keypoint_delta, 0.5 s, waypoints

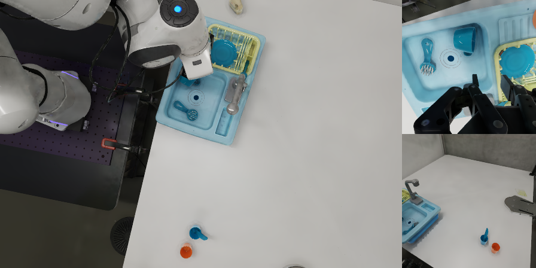R 1 859 262, 12 99 1, 50 -6 86, 40. Camera 1053, 0 100 6, 100 0 0

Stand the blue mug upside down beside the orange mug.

R497570436482503551474489543
